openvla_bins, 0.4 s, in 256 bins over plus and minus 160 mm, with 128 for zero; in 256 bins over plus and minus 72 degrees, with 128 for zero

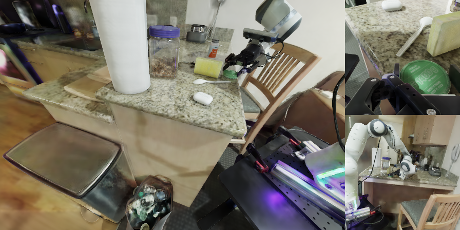R 270 -201 574, -74 66 -17, -62 -55 57, 70. Camera 238, 6 -74 -66

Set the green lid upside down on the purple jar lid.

124 84 89 154 108 140 87
